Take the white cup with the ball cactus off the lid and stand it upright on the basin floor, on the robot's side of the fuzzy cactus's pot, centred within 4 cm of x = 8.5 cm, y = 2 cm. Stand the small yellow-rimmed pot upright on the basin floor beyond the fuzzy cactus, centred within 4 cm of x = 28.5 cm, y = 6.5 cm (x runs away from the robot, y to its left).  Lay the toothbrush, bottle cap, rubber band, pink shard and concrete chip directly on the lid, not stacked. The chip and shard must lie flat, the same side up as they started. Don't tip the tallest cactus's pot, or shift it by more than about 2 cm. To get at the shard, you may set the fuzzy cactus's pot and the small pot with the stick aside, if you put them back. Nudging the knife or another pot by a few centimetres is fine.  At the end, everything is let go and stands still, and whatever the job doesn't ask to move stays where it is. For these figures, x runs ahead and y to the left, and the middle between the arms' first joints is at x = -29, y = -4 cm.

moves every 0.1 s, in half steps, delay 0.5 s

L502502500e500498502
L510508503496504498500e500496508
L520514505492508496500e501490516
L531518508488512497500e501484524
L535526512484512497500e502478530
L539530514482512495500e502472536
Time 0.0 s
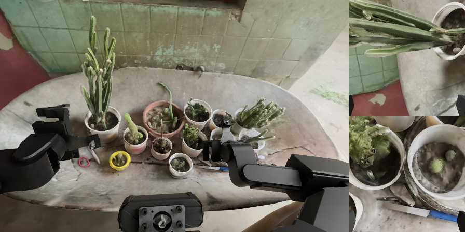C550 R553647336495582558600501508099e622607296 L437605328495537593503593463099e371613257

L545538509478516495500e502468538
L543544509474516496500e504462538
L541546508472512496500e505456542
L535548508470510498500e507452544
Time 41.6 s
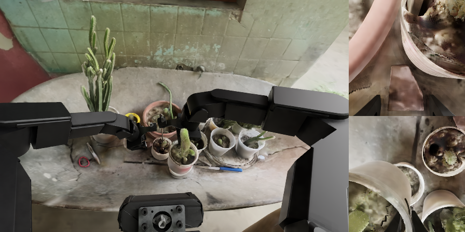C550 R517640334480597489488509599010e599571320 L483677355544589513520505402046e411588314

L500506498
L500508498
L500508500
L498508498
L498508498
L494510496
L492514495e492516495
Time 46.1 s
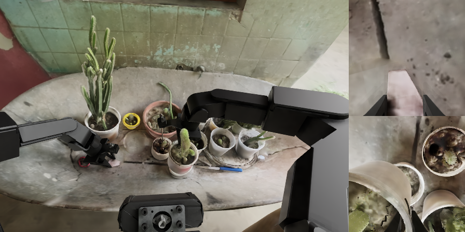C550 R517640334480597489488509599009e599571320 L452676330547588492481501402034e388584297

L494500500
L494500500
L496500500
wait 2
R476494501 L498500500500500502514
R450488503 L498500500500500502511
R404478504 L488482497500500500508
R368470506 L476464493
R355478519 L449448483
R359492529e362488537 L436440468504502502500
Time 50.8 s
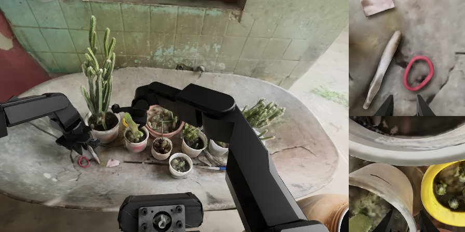C550 R471663366479597491493508599025e539587331 L426662334507599487458491410022e389569296

R538390530504504504500 L504540494500502500500
R557364547508506504500 L503550488
R567354546506506502500 L503546488500502500500
R580356535508508504500 L500522498
R590360529510512503500 L504506498
R616390497512522503500 L502496502
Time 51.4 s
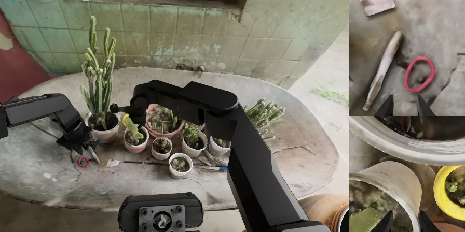C550 R472657363480597488491511599025e542583332 L427664334506599487458491410022e389571297

R627416476518530503500 L502496502
R641448443518526501500e671430439
R634466432518528499500e658442426 L502496502
R638490425518526493500
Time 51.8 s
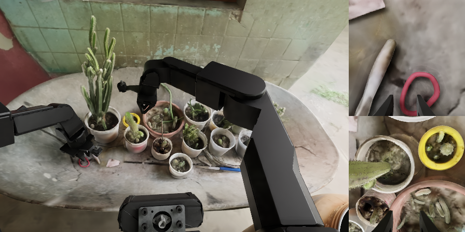C550 R484633368480597490493509599026e556569331 L427671332506599487457490410022e389575298

R634508426516524497500
R630538436512520493500
R623552444508518494500
R613570453506516494500
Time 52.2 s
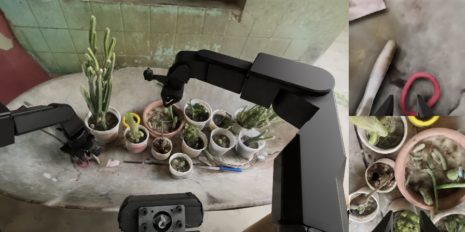C550 R506620363477597505517499599026e584558324 L427671332506599487457490410022e389575298

R614584457504516494500
R610592457500516494500
R608584461500516496500
R586560471500514496500
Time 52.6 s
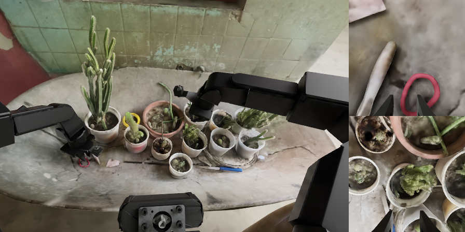C550 R531625351483597518533489594026e607557311 L427671332506599487456491410022e389575298

R567542480500512496500e539532458
R534516496504506498500e522522475
R518500501502508502500
R511488509504504502500
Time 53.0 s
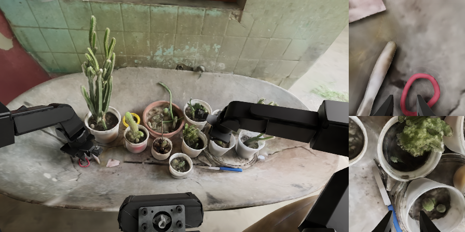C550 R551642343489597522540484590026e620565301 L427671332506599487456491410022e389575298

R513486511504504502500
R515488509504506500500
R515488511504506500500
R510490507
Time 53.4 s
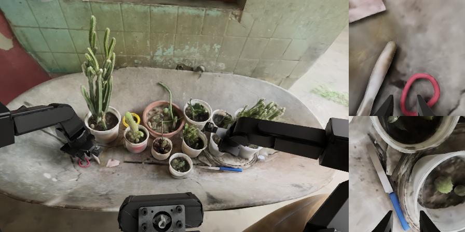C550 R560652338492597521543484589026e626570296 L427671332506599487456491411022e389575298

R506490508
R504492508
R502496504
hold
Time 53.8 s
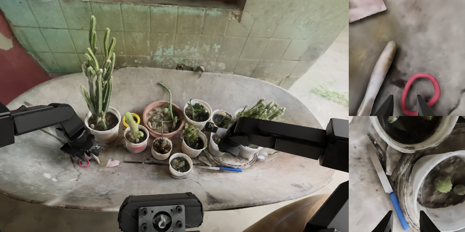C550 R560652339492597522544484588026e626570295 L427671332506599487456491410022e389575298

hold
R498524508 L500506500
R497548516 L498510500
R497560512 L498512498
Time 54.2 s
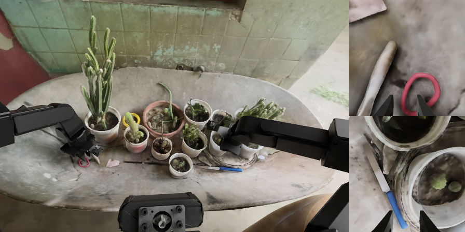C550 R561650339492597523545483588026e627570294 L427671332506599487456491410022e389575298

R492562502494498496500 L498512498
R488548503 L500516496
R492540502e489530519 L500518496
R492528498498498498474e493526512 L500520494
R490518497498498500474 L498518494
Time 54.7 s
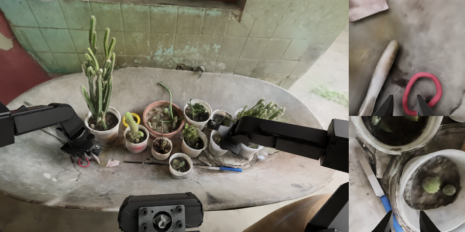C550 R562653342491596525546482587026e627571295 L427671333506599488456492410022e389575298

R490508497498496500489 L496518494
R490508499498496500493 L494518494
R490508499500498500494 L494516494
R490508499500498500494 L496514494
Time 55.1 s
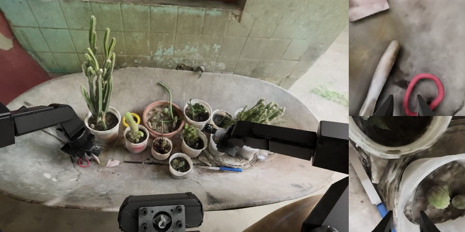C550 R562660343492597524546482587019e625575298 L427672333507599488456492410022e389576298

R490508499 L496512496498498502478
R490506499 L496512496498498502478
R490506499 L498512494496498500491e498516498
R492506498 L498512494e498516498
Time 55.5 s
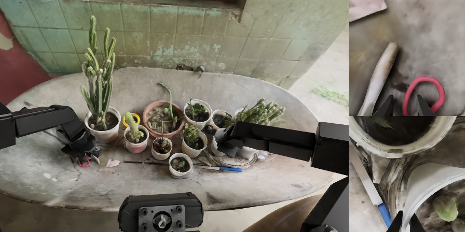C550 R562661343492597523546483587007e625576298 L427673333507599488456492411022e389576298

R492506498 L498510496
R492506498 L498510494
R492506498 L498510494
R492506498 L496510494
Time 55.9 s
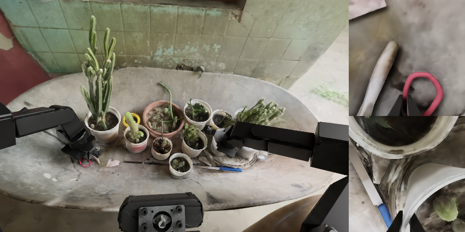C550 R561661343493597523546482587007e625576298 L427673333506599488456492411004e389577298

R492506498 L496510494
R492506498 L498510494
R494506498 L498510494
R494504498 L498510494
R494506498 L498510494
R494506498 L498510494
R492480495 L498486496
R492456493 L500464498
R491426489 L486440499500492500497
R490402495504498504494 L472426504504486500497
R481398489506500504494 L429414486502470500497
R471410478504502504494 L400410470500454500497
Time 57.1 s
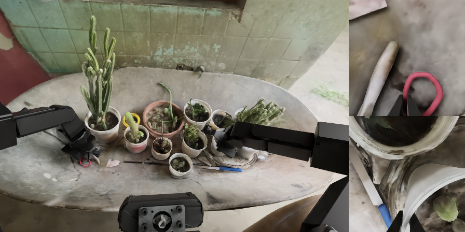C550 R561661343493597523546482587007e625576298 L427673333506599487456491411004e389577297

R429428452504498504494 L384408469502450502497
R398438438504496504494 L392410471500452500497
R367448420500488504494 L420434477500466500497
R361450418502486504494 L435456486502474502497e470498442
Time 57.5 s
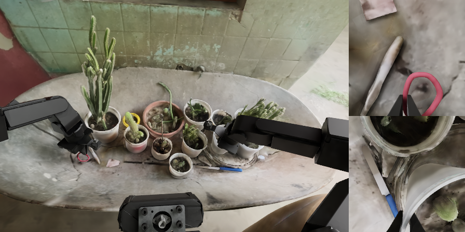C550 R559650341494597521545484588007e625572297 L426662333510599487463492407004e386571293

R363460428502488504494 L465482488498486500497e478518465
R362472434500488502494 L482498495500494498497
R359496451496488504494e337484590 L492506496
R359516463494490504494e334496574 L494500498
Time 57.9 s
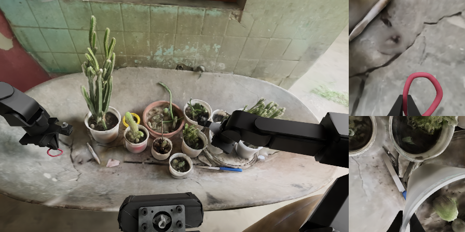C550 R547639333495597522550483585007e621568301 L409644328515598491494492400004e377560277

R371530488496496500494 L496500498
R368540504492500502494 L494500498e492516493
R376550508490504503494 Le492518493
R382550511492504504494 L498504498
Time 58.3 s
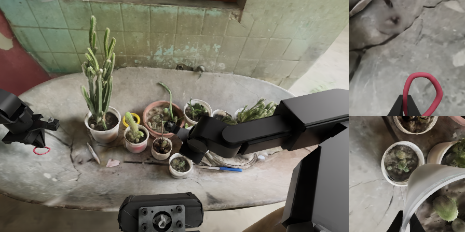C550 R520633321491597522548484586007e597567320 L403640326515599492503492400004e374561271

R419556513496504504494 L492500496
R455564515e456542503 L494500498
R489560513e482532501
R501550510
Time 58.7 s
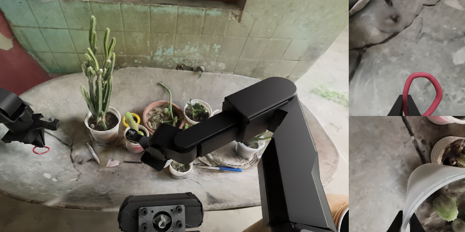C550 R497639317489598519544488589007e569570330 L402639326514599492502492400004e373561271

R498532508
R498524508
R498512506
R498502504
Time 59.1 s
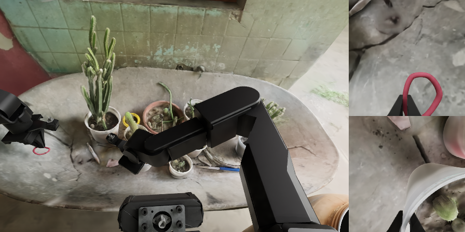C550 R479652319487598516547492588007e553581333 L402640326516598492503491400004e373562270

R498500500
hold
hold
R498498500500498500518
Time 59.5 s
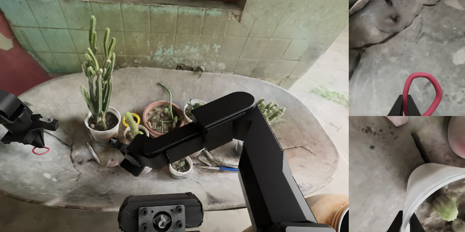C550 R479659320488598515547492588007e552585333 L402640326515599492503492400004e373563270

R500498500500498500518
R500498500500500500514
hold
hold
hold
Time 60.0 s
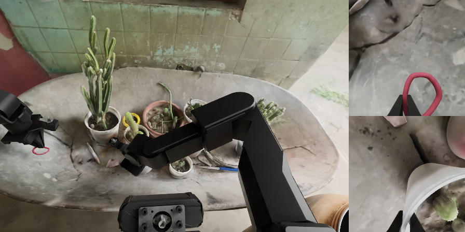C550 R479659320488598515547492588008e552586333 L402640326515599492503491400004e373563270

hold
R502474494
R504450492
R464442500
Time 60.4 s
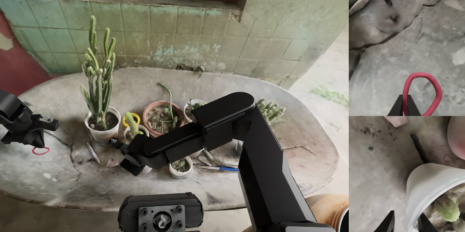C550 R479659320487598515547492588023e552585333 L402640326515598492503491400004e373563270

R429454510
R397492522500490508506
R392518539503482516506
R431552554504476526517
R463578550502464534514
R503576542497474522513
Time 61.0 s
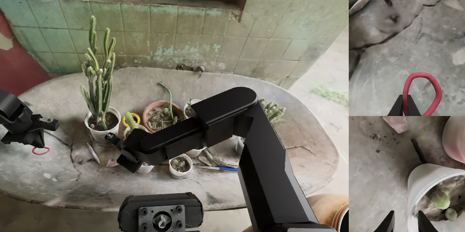C550 R475651320487598515546492588023e550582332 L402640326515598492503491400004e373563270

R527564552497492510506
R518530535e528526500
R517516521
R515510511
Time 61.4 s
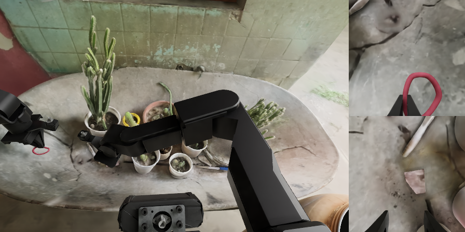C550 R453653323465593513524496597037e542585332 L402640326515598492503491400004e373563270

R515508513
R515508513
R513508511
R506504506
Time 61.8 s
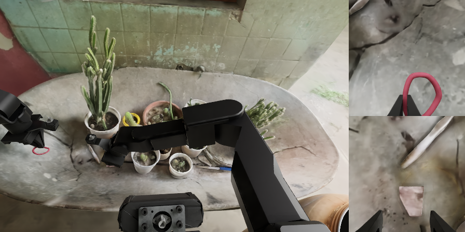C550 R453662328456590508513498599046e547592332 L402640326515598492503491400004e373563270

hold
hold
hold
R492520504
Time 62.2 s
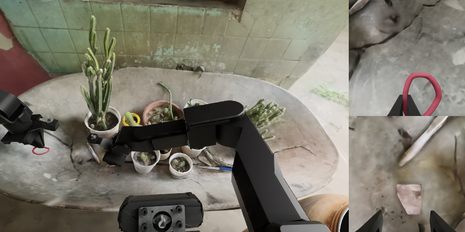C550 R454662329456590508515499599046e548593332 L402640326515598492503491400004e373563270

R480538507
R472550506502500500500
R464552498
R467542488
R479534491
R490518493
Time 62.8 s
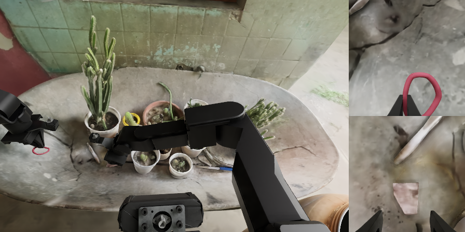C550 R455665331456590508516499599046e548595332 L402640326515598492503491400004e373563270

R487506491
R485498487
R485498487
R485498487
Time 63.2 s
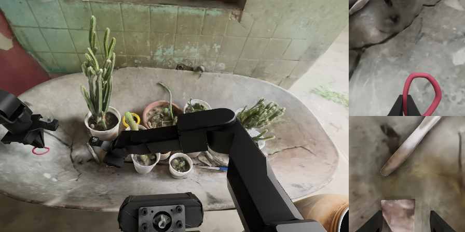C550 R451673332456589509517499599046e544600330 L402640326515598492503491400004e373563270

R485498487
R489498489
R496498494
hold
hold
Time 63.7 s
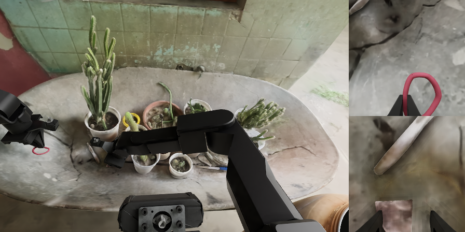C550 R451675333457590509518499598046e543601330 L402640326515598492503491400004e373563270

R498500498
R496502498502500500500
R496504498
R498506496
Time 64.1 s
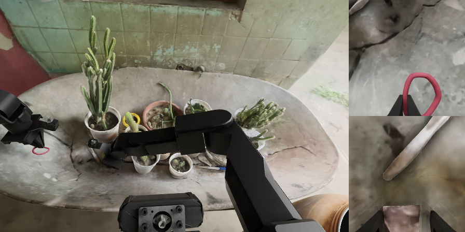C550 R450675331456590508516498599046e542601330 L402640326515598492503491400004e373563270

R502508498
R502510498
R504514496
R508518496
R510522495
R512526493
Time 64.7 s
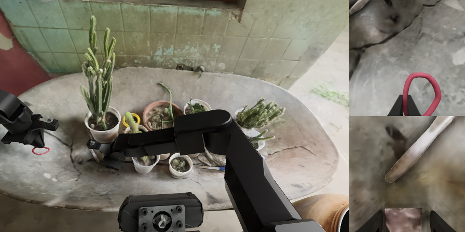C550 R449675331456589509515497599046e541601330 L402640326515598492503491400004e373563270

R512526493498502498477e510526495
R512524493498502498477e510524495
R514524501496504498488
R512524501496504498490
R512524503496504498490
R512524503496504498490
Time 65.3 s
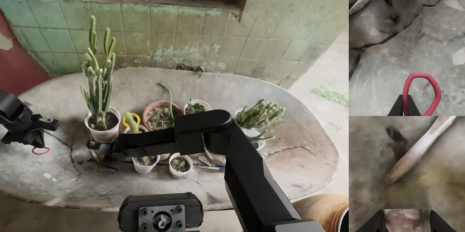C550 R449675331456589510514496599040e541601330 L402640326515598492503491400004e373563270

R514524503496506498490
R514524503496506498490
R512524501496506498490
R512524501496504498490
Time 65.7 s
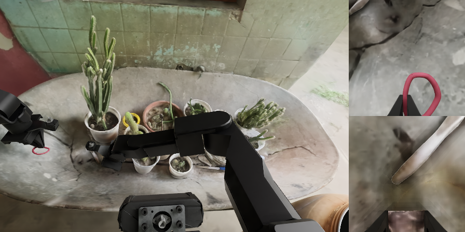C550 R449675330455589509513496599034e541602330 L402640326515598492503491400004e373563270

R512524501496504498490
R514524503496506498490
R514524503496506498490
R512524501496504498490
R510500497496504498490
R508474496496506498490
R503442490496506498490
R501416488
R515394483500516498490
R538392472496528492490
R567396456492526495490e553462509
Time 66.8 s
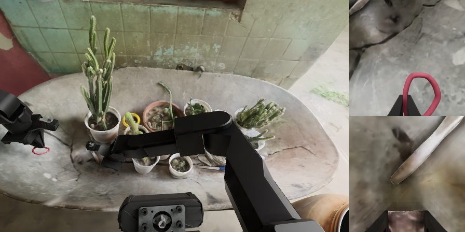C550 R449675330455589510513496599034e541602330 L402640326515598492503491400004e373563270

R592400462494530494490e569462508
R623430480496526498490
R636454490498516502490
R652478501496516500490 L524512505504502500497
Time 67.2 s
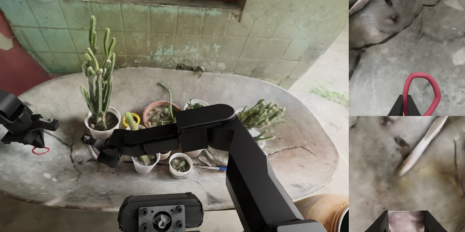C550 R451661327462592513525497597034e543595331 L402640326515598492503491400004e373563270

R653486505498514500490 L547524507508504498497
R649486507500514502490 L588544505510514495497
R649486509500516502490 L619558509514518493497
R649496519500524500490 L637564508512520493497
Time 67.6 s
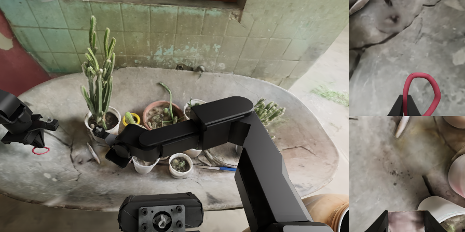C550 R469645321468593517543498590034e556589332 L402640326515598492503491400004e373563270

R646502529500532500490 L643562507510520493497
R637522544500546500490 L621558507508518496497
R632538554500558500490 L600554504504514496497
R622552559498562498490 L586556505502510498497
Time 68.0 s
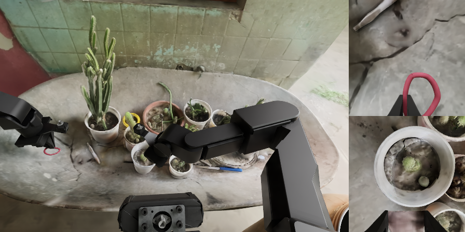C550 R498644323470594519552499585034e584587327 L410646329517599500504499400004e373567272

R623552573500568498490 L587556509502508498497
R621552579500568498490e543540453 L578552503500508498497
R623556573496568498490e535542458 L564546506500508500497
R606560570496554498490 L539532508
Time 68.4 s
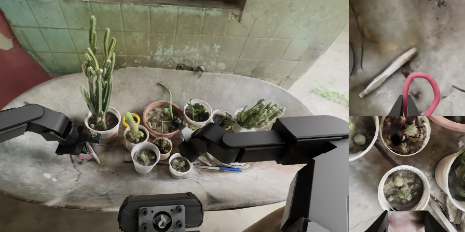C550 R524646330476593527572499570034e608586314 L432659332520598505497506400004e378574283

R588556565498540498490 L522522507
R570560564498528498490 L510516505
R556568559496518498490 L508518505
R545562551498512498490 L510514503
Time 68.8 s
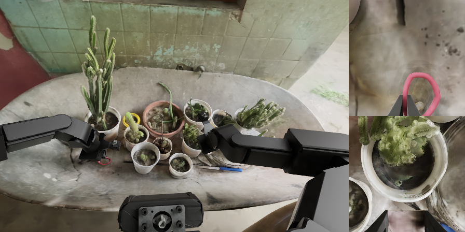C550 R543654342488593535592498538034e617592306 L445669333521598505495507400004e384581292

R527554542496506500490 L510506503
R513538523496504502490 L510502503
R513526513498506502490 L510502503
R506520502 L510502503
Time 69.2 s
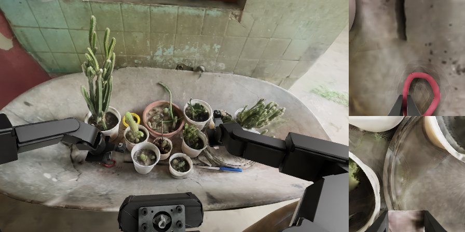C550 R559667357498593537599497512034e619599303 L449674333521598505494507400004e387584295

R502522498 L510502503
R498516498 L506502502
R498508496
hold
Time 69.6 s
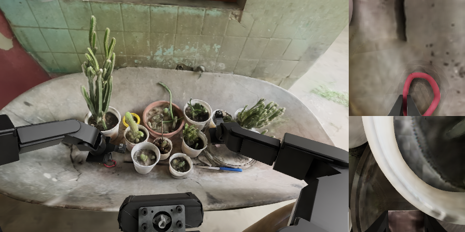C550 R563675364500593537599496510034e617602304 L449675333521598505494506400004e387585296

hold
R500502498498502502514 L500500500500500500515
R500502498498502502509 L500500500500500500515
R502502498498502500506 L500500500500500500512
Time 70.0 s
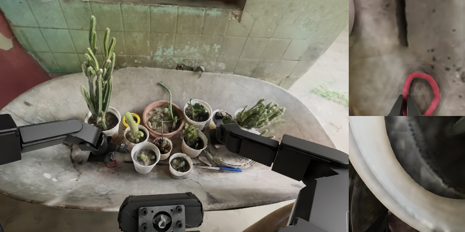C550 R564678364500593537600496509034e617604304 L450675334521598505493507401004e388585297

R502504498
hold
hold
hold
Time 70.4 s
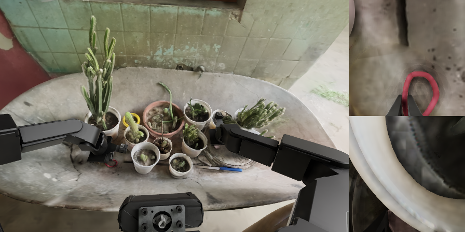C550 R564678364500593537600497509036e617604304 L450675334521598505493507401006e388585297

R500478492 L498474494
R501454482 L493448490
R493444458500486502500 L467422478
R498442442502474500500 L428412468
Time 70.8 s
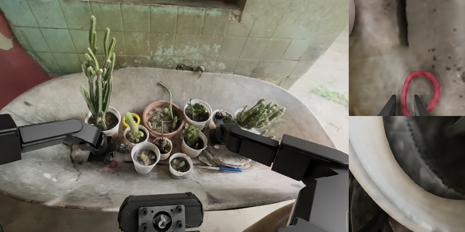C550 R564678364500593536600497508043e617604304 L450675334521598505493507401017e388585297

R502468410500460496500 L394408462500492500500
R491486386498448496500 L390404465500490500500
R490502394496454496500 L390400475500490500500
R493512414498464496500 L388402479498486500500
